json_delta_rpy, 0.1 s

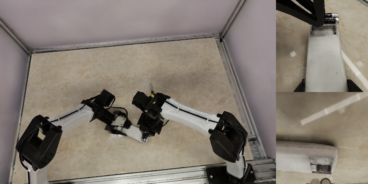R 204 -48 55, -32 26 -91, -48 -87 -8, 19. L 242 40 18, -40 -69 -60, -87 49 1, 53. Camera 53 -12 896, 39 -2 -92, -9 -100 -2

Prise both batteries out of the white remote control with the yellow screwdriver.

{"right": {"position": {"x": 5.3, "y": 0.0, "z": 10.3}, "rotation": {"roll": 1.0, "pitch": -2.1, "yaw": 0.0}, "grip": 0.17}, "left": {"grip": 0.44}}
